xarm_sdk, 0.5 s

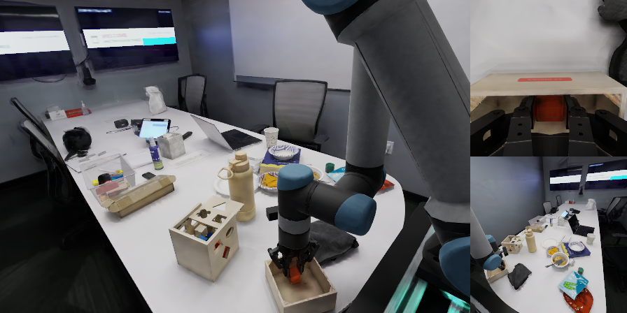R 297 164 38, 0 0 -100, -49 -87 0, 27. Camera 28 535 589, 71 -56 -42, -65 -76 -9
arm.set_servo_cartesian([296.9, 164.1, 38.4, -179.9, 0.3, -29.4])
arm.set_gripper_position(266)

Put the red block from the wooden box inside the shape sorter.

arm.set_servo_cartesian([297.6, 164.2, 68.1, -180.1, 0.2, -29.3])
arm.set_gripper_position(192)
